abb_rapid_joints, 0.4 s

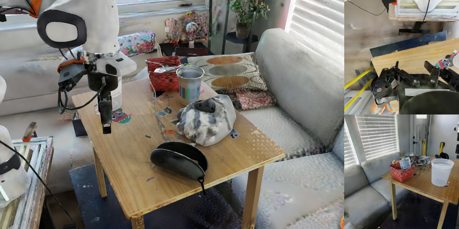R joints -7 -32 -4 -146 -9 113 -9, 354 -96 108, -6 -11 -99, -6 99 -10, 88. Camera 417 -823 647, 13 80 -58, 99 -16 0
MoveAbsJ [-7.0,-32.0,-3.6,-146.5,-9.3,112.6,-9.4], vmax, fine, tool0;
g_MoveTo 87.5;

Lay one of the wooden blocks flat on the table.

MoveAbsJ [-4.3,-13.7,-7.0,-129.8,-11.6,111.2,-29.9], vmax, fine, tool0;
g_MoveTo 88.2;
